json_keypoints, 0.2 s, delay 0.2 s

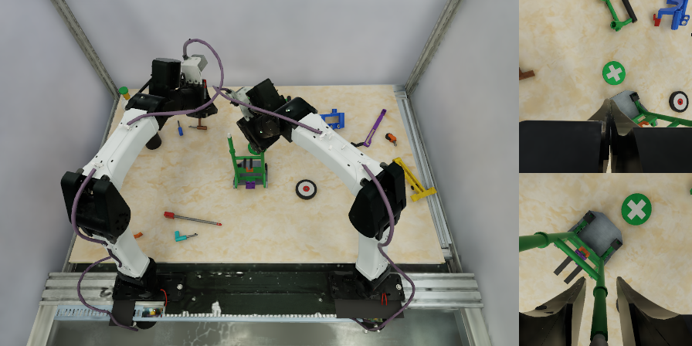R 359 -9 209, 44 42 -80, 70 -71 1, 32. L 458 117 243, 64 -52 -57, -43 -85 30, 0. Camera -158 -46 946, 49 4 -87, 1 -100 -4
{"right": {"points": [306.1, -59.0, 304.7, 340.2, 9.4, 208.7, 376.8, -27.8, 209.3]}, "left": {"points": [380.7, 179.7, 311.3, 453.3, 108.9, 246.4, 461.9, 126.0, 240.5]}}

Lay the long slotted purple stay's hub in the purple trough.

{"right": {"points": [294.8, -71.7, 330.5, 330.5, -4.6, 234.1, 365.9, -43.5, 234.4]}}
